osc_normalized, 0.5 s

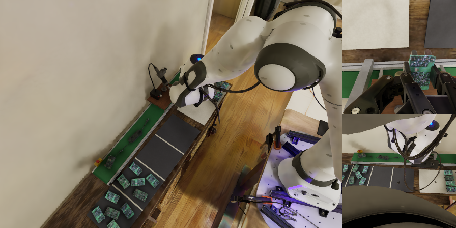R 586 -106 121, 21 -3 -98, 10 100 -1, 32. Camera 311 430 993, 27 -43 -86, -85 -53 0

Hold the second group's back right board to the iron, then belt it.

[0.024, -0.001, 0.040, 0.000, 0.000, 0.000, 1.00]
